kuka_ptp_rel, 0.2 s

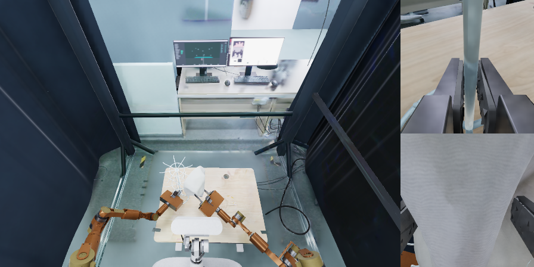R joints 155 -76 -122 -77 4 -20 17, 489 11 307, 60 74 31, 76 -64 8, 53. L joints 1 57 20 -68 57 46 -144, 603 168 75, 81 -50 -31, -53 -85 -1, 6. Camera -45 -28 1450, 68 3 -73, 2 -100 -2

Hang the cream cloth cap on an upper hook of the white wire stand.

R: PTP_REL {A1 0.98, A2 -0.78, A3 -0.13, A4 1.42, A5 -0.17, A6 -0.22, A7 0.01}
R: GRIP(13.7)
L: GRIP(0.0)
